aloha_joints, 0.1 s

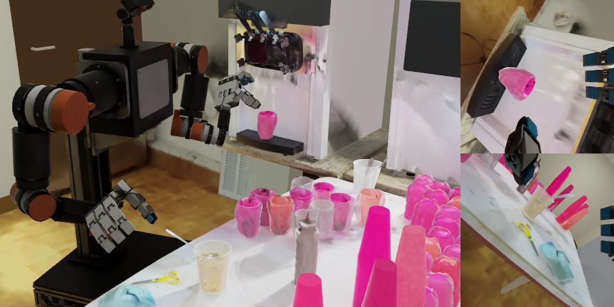R joints 86 -86 29 69 -97 -130 -31, 278 -477 138, 78 0 -62, 1 100 2, 141, tips -102 -34 150, -162 -199 128, -134 -218 125, -105 -237 123. L joints -87 -110 153 -87 -5 -127 131, 313 451 295, 38 69 -62, -63 68 37, 114, tips -103 44 145, -140 179 140, -110 195 139, -78 205 138. Camera 981 -1682 862, -32 88 -34, 94 34 0
[-1.524, -1.918, 2.667, -1.518, -0.090, -2.217, 2.282, 0.79, -0.103, 0.044, 0.145, -0.140, 0.179, 0.140, -0.110, 0.195, 0.139, -0.078, 0.205, 0.138, 1.507, -1.502, 0.508, 1.207, -1.698, -2.272, -0.550, 0.99, -0.102, -0.034, 0.150, -0.162, -0.199, 0.128, -0.134, -0.218, 0.125, -0.105, -0.237, 0.123]

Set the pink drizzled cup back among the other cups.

[-1.531, -1.924, 2.603, -1.688, -0.261, -2.279, 2.171, 0.81, -0.103, 0.044, 0.145, -0.140, 0.179, 0.140, -0.110, 0.194, 0.139, -0.078, 0.206, 0.138, 1.507, -1.502, 0.508, 1.207, -1.698, -2.272, -0.550, 0.99, -0.102, -0.034, 0.150, -0.163, -0.199, 0.128, -0.135, -0.219, 0.125, -0.105, -0.237, 0.123]
